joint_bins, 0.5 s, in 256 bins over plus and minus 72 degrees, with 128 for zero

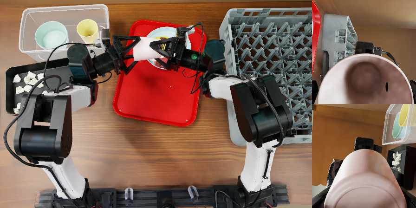R joints 15 122 61 64 -57 86, 437 21 194, 29 96 3, 10 0 -100, 64. L joints -3 113 51 55 58 -84, 443 74 193, 46 -89 -4, 4 -2 100, 93. Camera 17 27 914, 32 -1 -95, -3 -100 0

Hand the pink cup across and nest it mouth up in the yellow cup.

128 128 128 127 128 128 63 128 128 128 128 128 128 94
